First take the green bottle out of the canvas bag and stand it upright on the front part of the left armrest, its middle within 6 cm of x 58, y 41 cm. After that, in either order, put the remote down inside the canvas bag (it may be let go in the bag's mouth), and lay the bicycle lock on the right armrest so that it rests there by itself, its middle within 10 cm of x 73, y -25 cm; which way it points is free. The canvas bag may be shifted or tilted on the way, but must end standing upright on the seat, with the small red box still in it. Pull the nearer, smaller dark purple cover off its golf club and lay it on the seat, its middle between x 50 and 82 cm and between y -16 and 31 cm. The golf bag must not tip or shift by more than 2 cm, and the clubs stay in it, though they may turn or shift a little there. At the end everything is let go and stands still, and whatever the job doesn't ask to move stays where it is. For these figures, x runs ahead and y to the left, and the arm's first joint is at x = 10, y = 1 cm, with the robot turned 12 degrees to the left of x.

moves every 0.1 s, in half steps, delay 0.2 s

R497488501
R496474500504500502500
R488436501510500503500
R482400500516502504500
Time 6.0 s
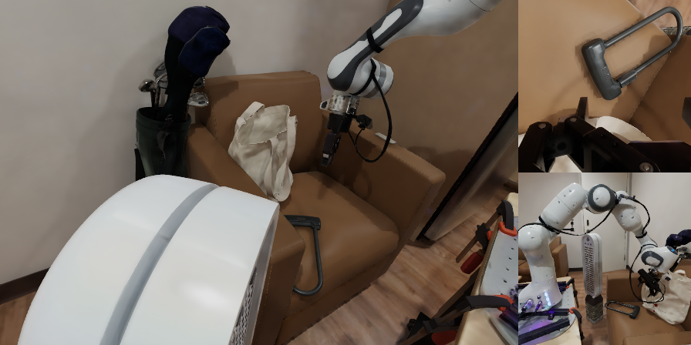C536 R565615425486591460455458421087e621474374

R473352500522502505500
R471320494527504505500
R453312503533504506494
R439320514538506504494
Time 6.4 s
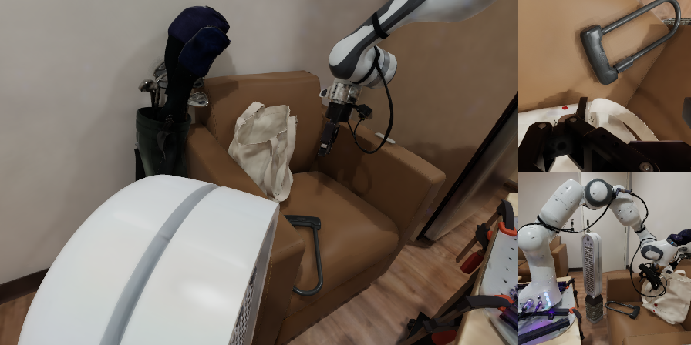C536 R559600428482593467457463418087e622466369

R411360534540506505486
R389400551540506505491
R371444569540506505482
R355474588538506504489
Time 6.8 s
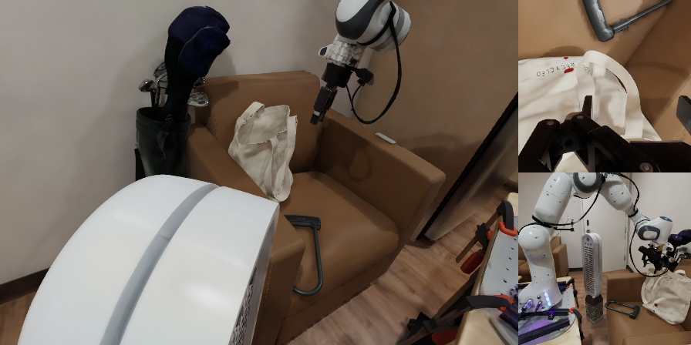C536 R545576432477596486457476413072e623457360

R359492592535506502484
R368504592532506503493
R398508578526506502492
R425508565520506501500
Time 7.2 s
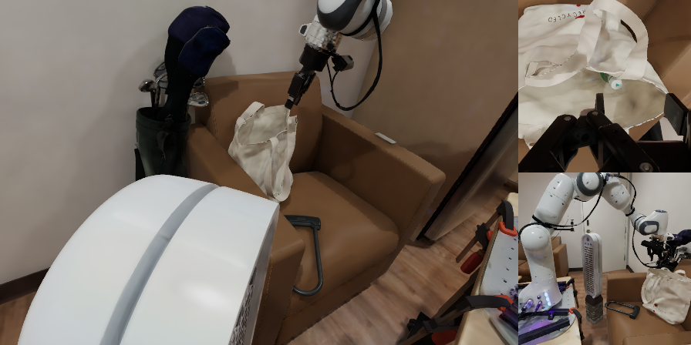C536 R525570441473596502456490411054e617461359

R456504547513504500500
R475500537510504498500
R486498527507504499500
R493498519505504498500
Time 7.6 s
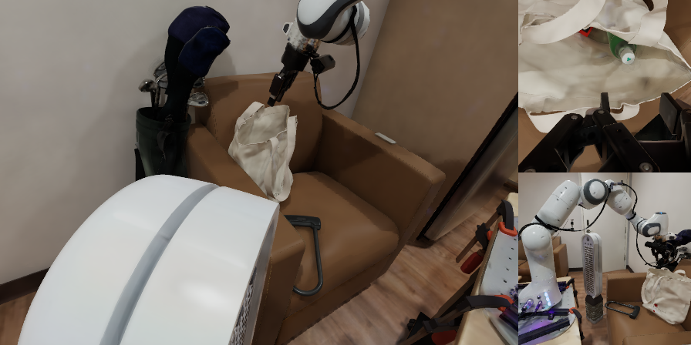C536 R517572447472596508455495411051e612467360

R495498515
R495498513
R497500510
R497502505
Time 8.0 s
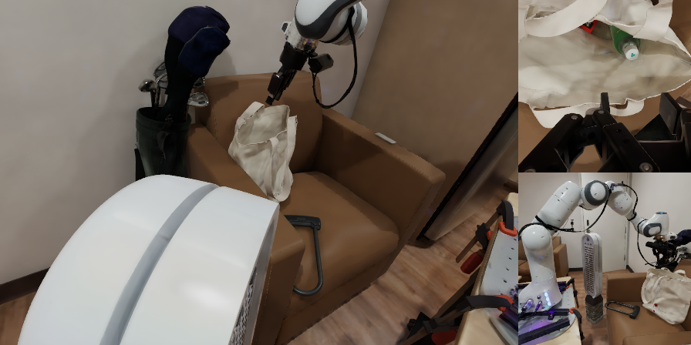C536 R516571449472595510454496411051e611469361

hold
hold
hold
hold
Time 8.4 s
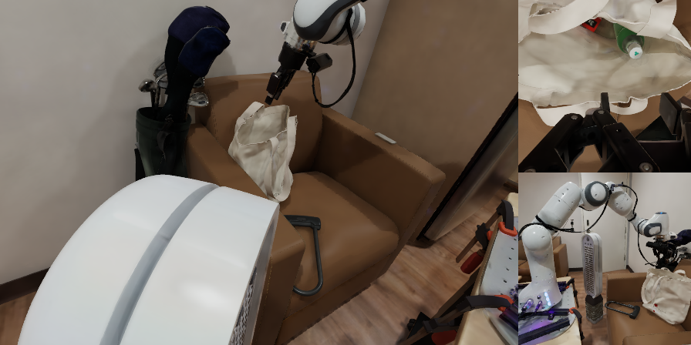C536 R516571449473596511454497411051e610470361

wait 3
R497512501
R494526504
R483566507
R471602512501502503500
R456638507
R442660500
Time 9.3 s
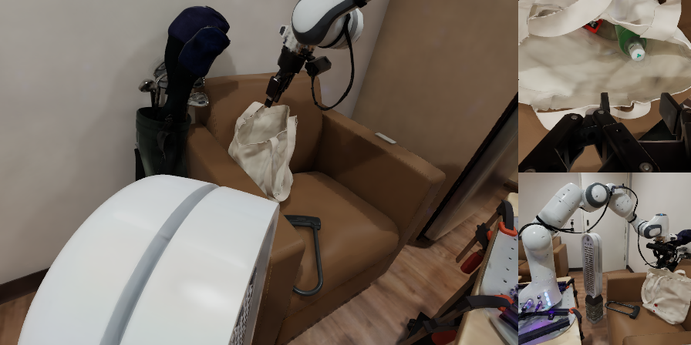C536 R515577450473596512454498411051e608474362

R433668491
R428666488
R427654490
R428642492499502506500
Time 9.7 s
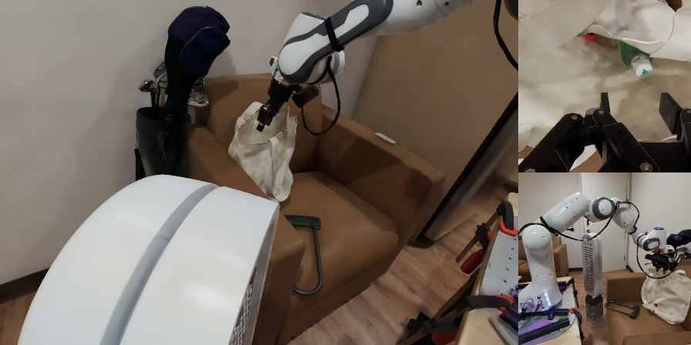C536 R509604447475596512454499411051e602492365

R438614498499502506500
R447590502499502506500
R457570505499502506500
R463558506
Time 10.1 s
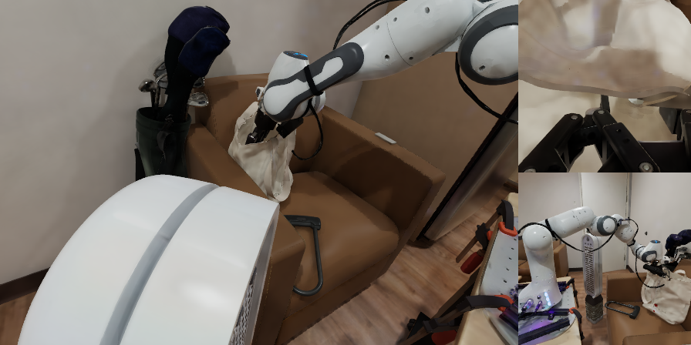C536 R502621445474596512453499412051e598509365

R471550503
R476544503
R484530505
R492516507
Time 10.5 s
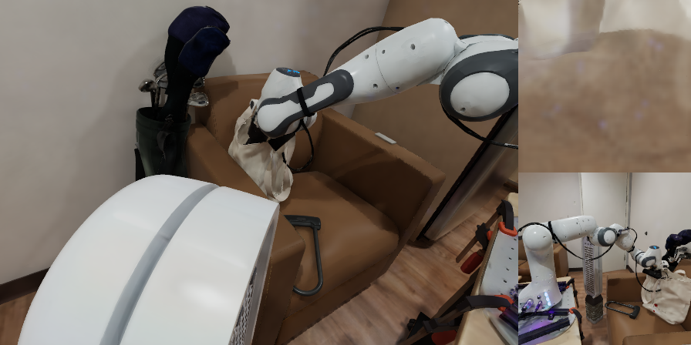C536 R497630445472595513453498412051e598523365

R495506506
R496500503
hold
hold
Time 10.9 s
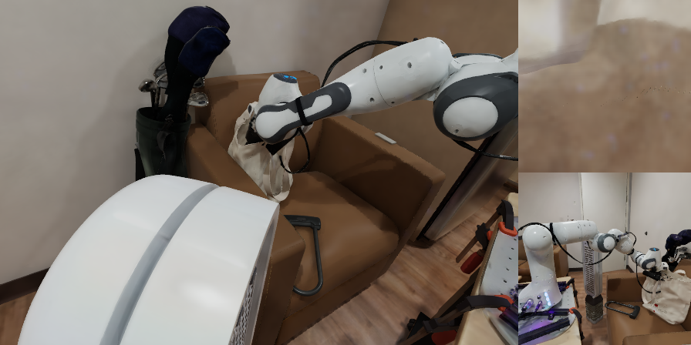C536 R497631446472595513453499412051e599528365

R498498499496502500460
R498498499497502501460
R500498500497502501460
R501502498498500499462
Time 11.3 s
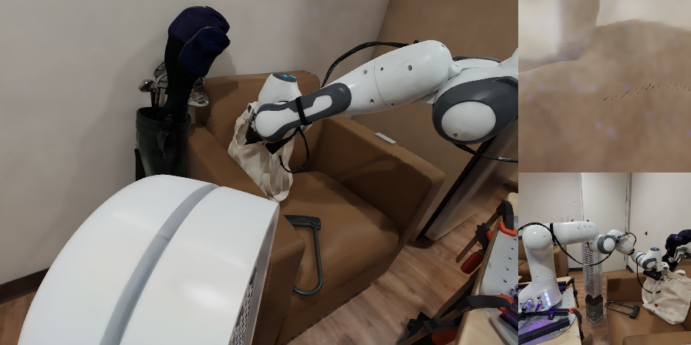C536 R496631446472595512453498412038e600530365

R503504499498500499470
R503504499500500500470
R503504499500500500470
R503504499
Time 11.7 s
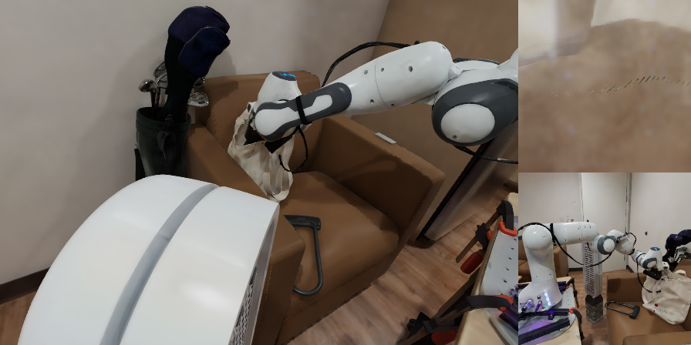C536 R496630446472595512453497412030e600530365

R503502499
R503502499
R503502499
R503502499
R503502499
R503502499
R503502499
R503502499
R504502497
R509490500
R513476502
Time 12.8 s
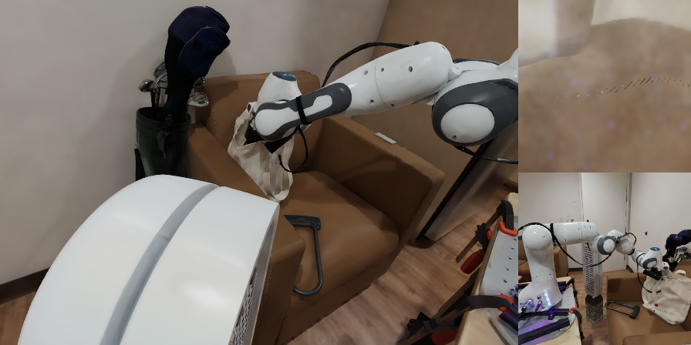C536 R496631446472595512452497412030e600530365

R524440510
R532406516
R540368523
R541336525
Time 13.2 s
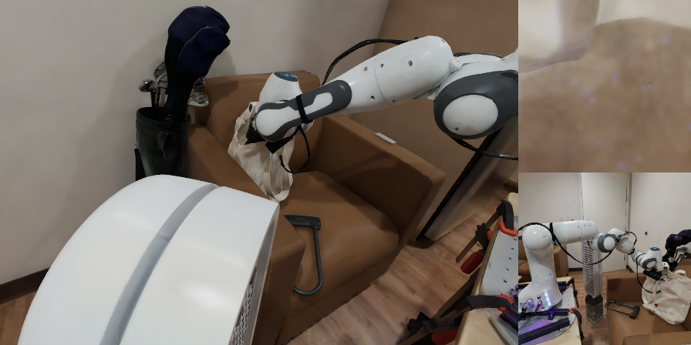C536 R499628447472595513451498413030e599521366

R545306523
R549290518
R550276507
R551268501
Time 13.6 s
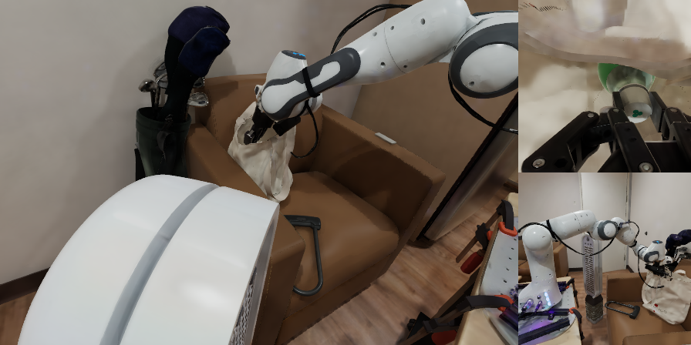C536 R503607452472595514451498413030e600502366

R546264494496496498490
R540262491
R534262490
R530264490
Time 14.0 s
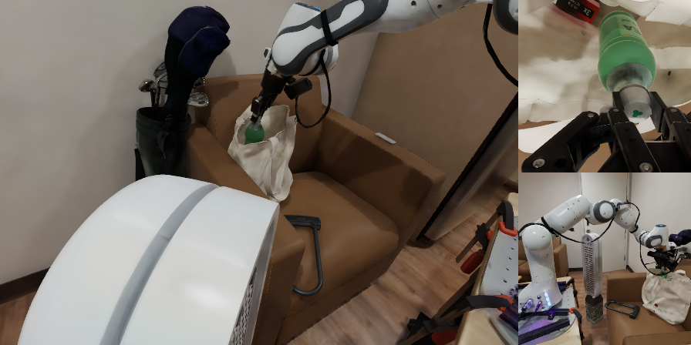C536 R506582452472595513451497413030e604484364

R530282486
R531298482
R532338451
R530372423
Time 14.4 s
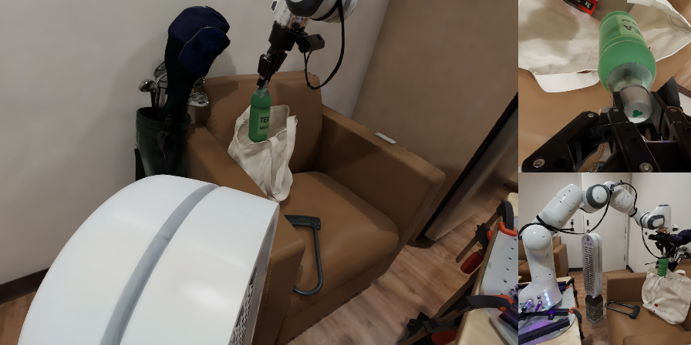C536 R508553450472595511453497412030e610469359

R526412374
R523440335
R521456311503504504490
R525464304504504504490
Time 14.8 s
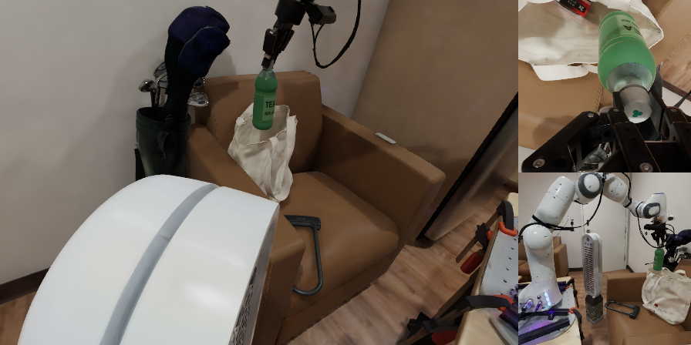C536 R509543436474596511454497411030e615458351

R533470306504504506490
R538474313504504506490
R543484322504504506490
R542494328504506506490
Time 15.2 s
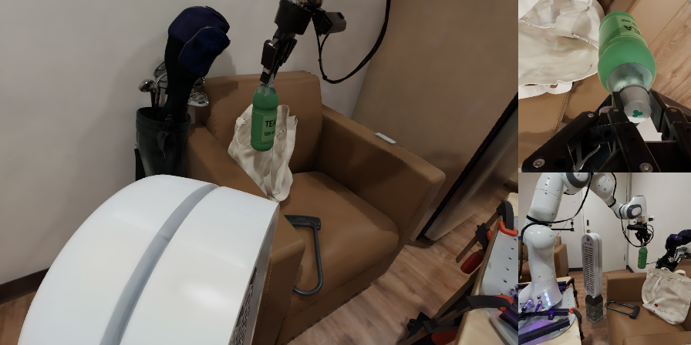C536 R509545405474596511455498411030e622447338

R538508336503506508490
R534520340503506508490
R526536374502506510490
R516548407500506509490
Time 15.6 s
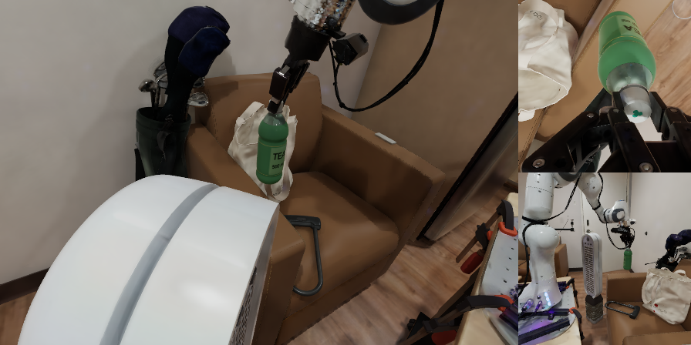C536 R514554373475596512455500411030e628441329

R507536454500506509490
R496522489503506508490
R486496515503506508490
R477478524503506508490
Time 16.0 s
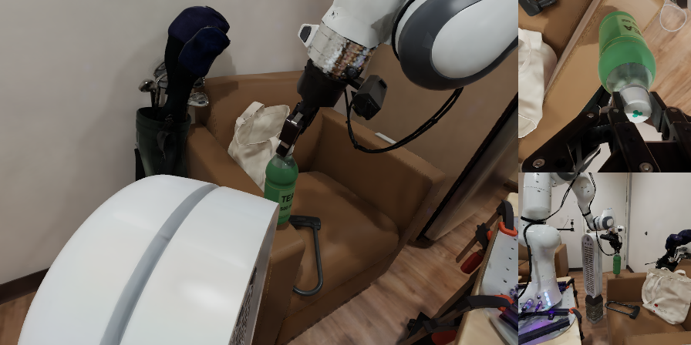C536 R519565360475596511455499411030e629440326

R473466527503506508490
R473462527503506508490
R473462527503506508490
R473462527503506508490
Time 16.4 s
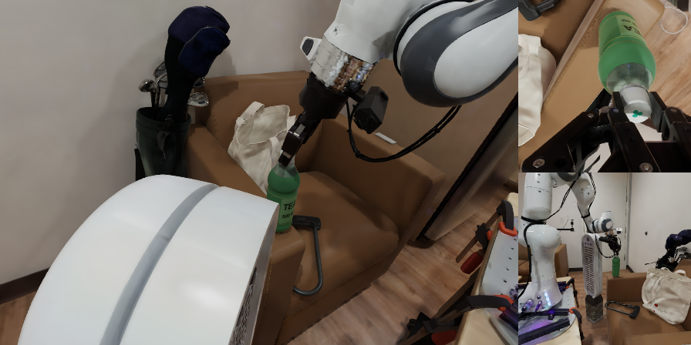C536 R519567360475596512454499411030e628441326

R476464526503504508490
R484472519
R491484509
R500494500
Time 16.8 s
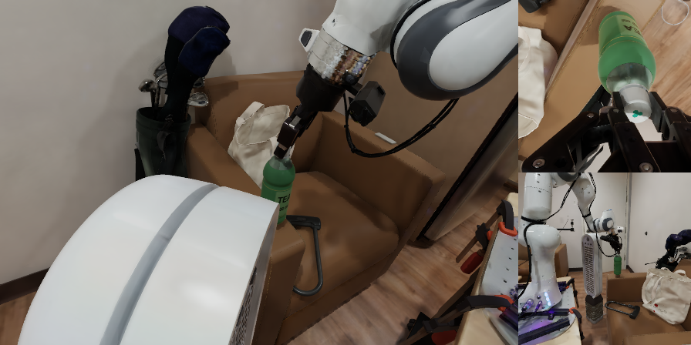C536 R516562364471595514452498412030e628441326

R503500495
R505502494
R506502496
R505502498
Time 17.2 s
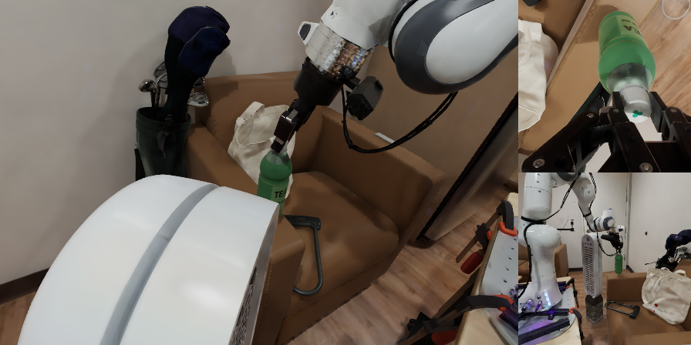C536 R515562364471595514453498412030e628441326

R507502499
R507502499
R505500498
R503500499
R503498499
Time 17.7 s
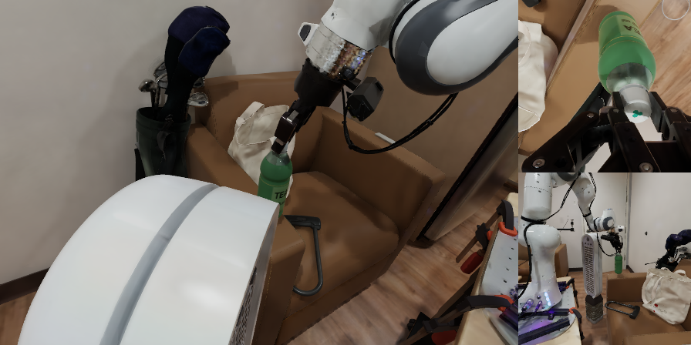C536 R516562364471595514453498412030e628441326

hold
hold
hold
hold
R500508500
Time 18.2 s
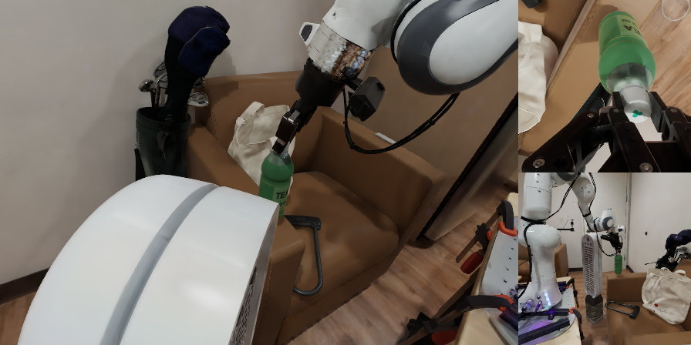C536 R516562363471595514453498412030e628441326

R500516500
R498526499
R497534501
R492536503
R489538504
R487532504
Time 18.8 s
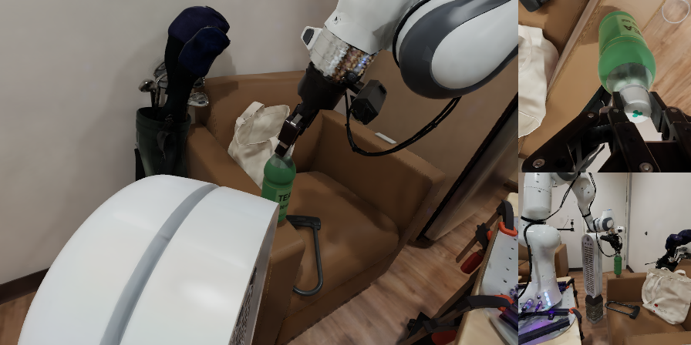C536 R518564363472595513453498412030e628441326

R485524504
R485518504
R485514504
R485512504
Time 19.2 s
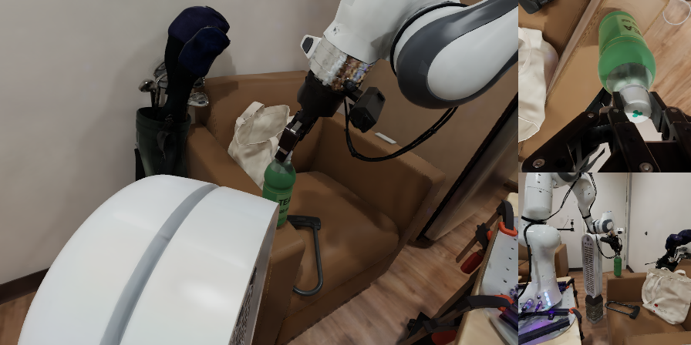C536 R518567363472595513453498412030e627441326

R485512504
R487512504
R489510504
R489506504
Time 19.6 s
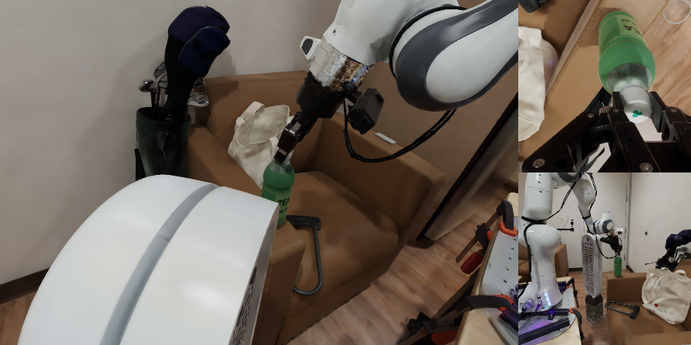C536 R517567363471595514453498412030e626442326

R492500503
R495500502
hold
hold
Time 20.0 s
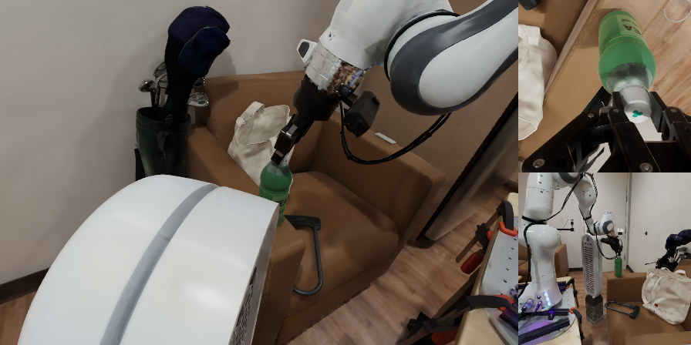C536 R516568364471595514453498412030e625443326

hold
R504500497
R504500497
R504500497
R504500497
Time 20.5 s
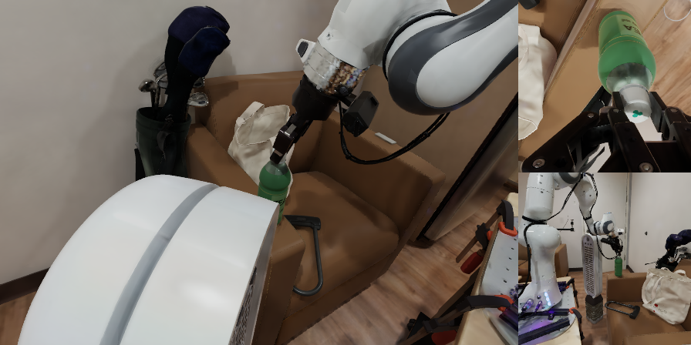C536 R515568364471595514452498412030e624443326

R504500497
R504500497
R504500497499500497526
R504498497499500497526
R504498497499500497526
R507502499499500497519
R512506499499500497509
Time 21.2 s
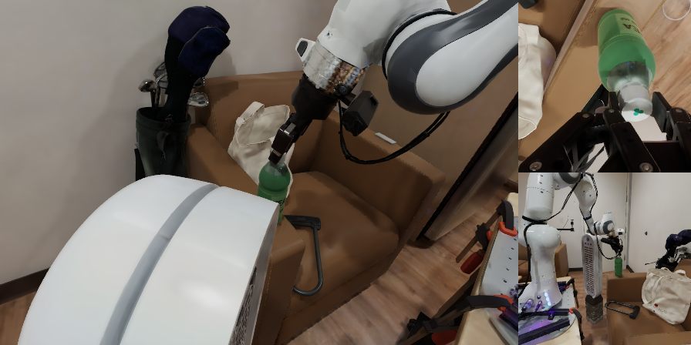C536 R515567364470594514452498412051e624443326

R512508499
R510492498
R507478499
R512452504
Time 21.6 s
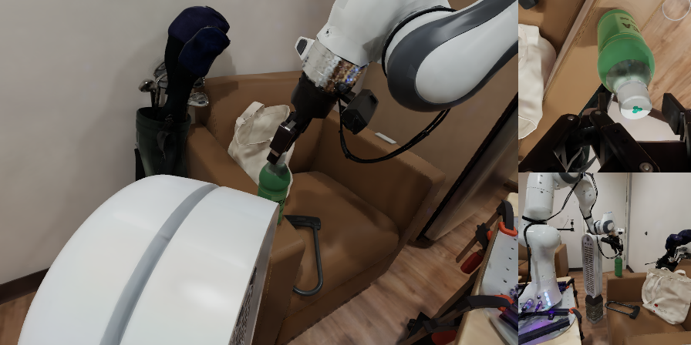C536 R515567364471595513452498412056e625442326

R515430510
R540442536499502497500
R563464561497506496500
R596496593496510494500
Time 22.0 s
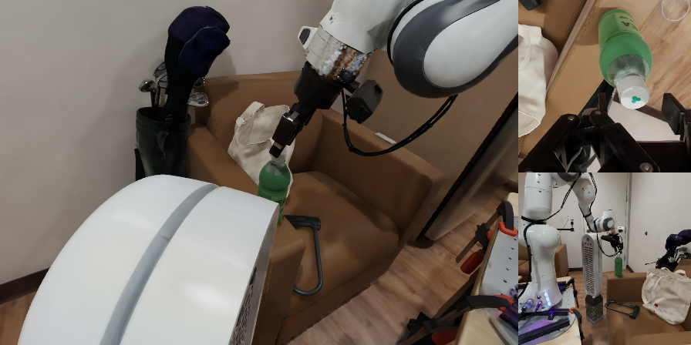C536 R516560365472595513451497413056e629440326

R619520614496512494500
R635532627495512493500
R639534629495512493500
R639530629496512496500
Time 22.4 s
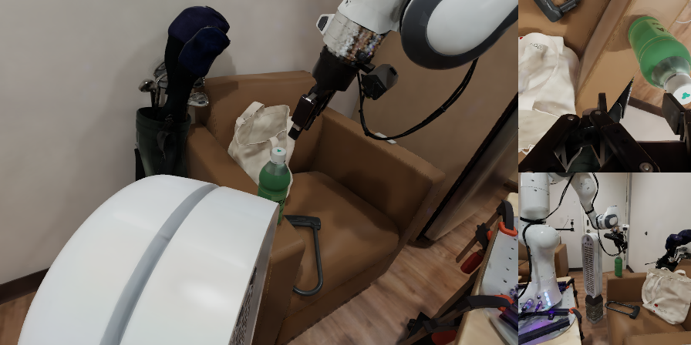C536 R534562383477597512444497417056e636438330

R635528627496514496500
R634528626496514496500
R634528626496514496500
R633530628495512493505
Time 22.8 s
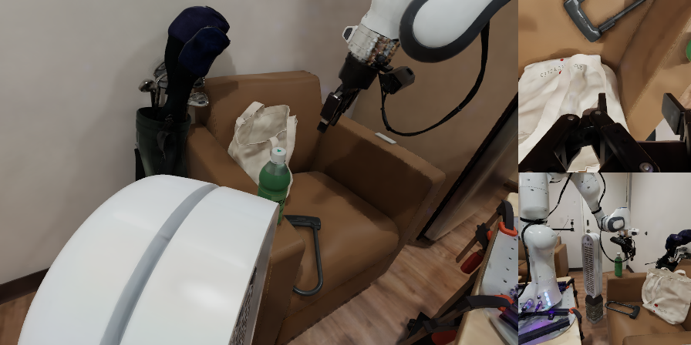C536 R554566403481598511436496423056e639438334

R632534629495512493505
R629538635496514491505
R625542639496514491500
R621544646496514491500
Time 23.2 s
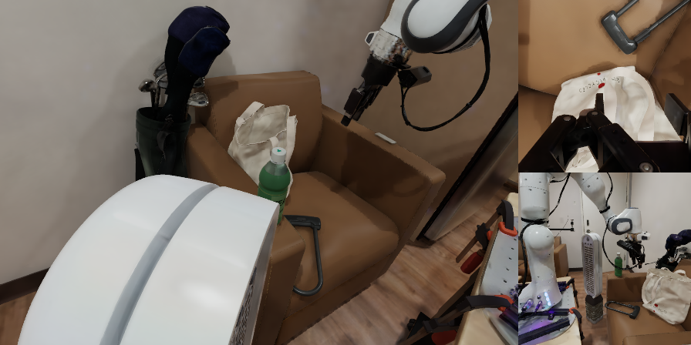C536 R573569419484598508431495428061e641438339

R619546650496514491500
R619546654496514489500
R621548655496514489500
R622550658496514489500
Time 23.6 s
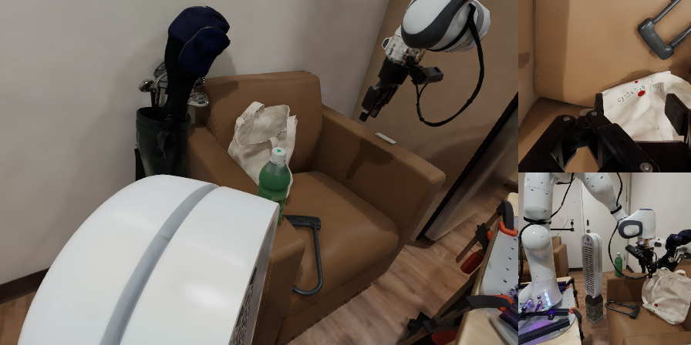C536 R595574440488599506423495436061e640442348

R624550659496512489500
R625552660495512488500
R627552661495514488500
R626552662496514487500
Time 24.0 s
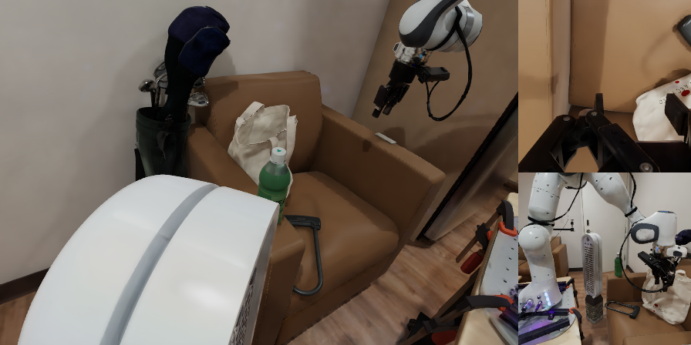C536 R612578457492600503418495442061e638448359

R626554662496514487500
R611550648497510487505
R597548632496508489505
R575542609498506490500
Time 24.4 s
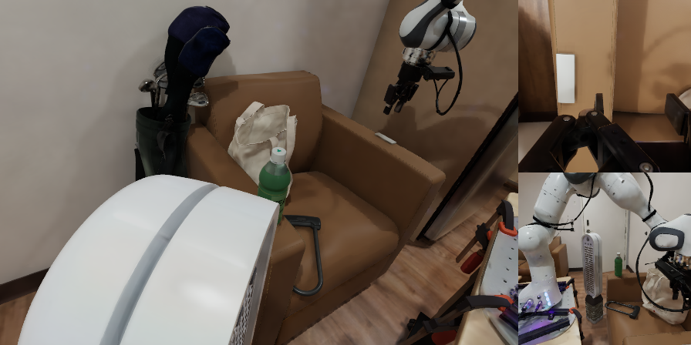C536 R633583478496600500413496451064e639459373

R559536592500504491500
R535528567502500492500
R519522546501498494500
R510516530501498494500
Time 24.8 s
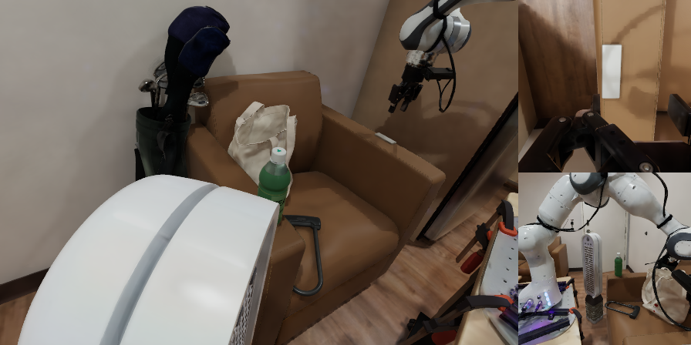C536 R641586488498600498411497454066e640467381

R507512522501498494500
R511512519503498495500
R512512517
R511512514
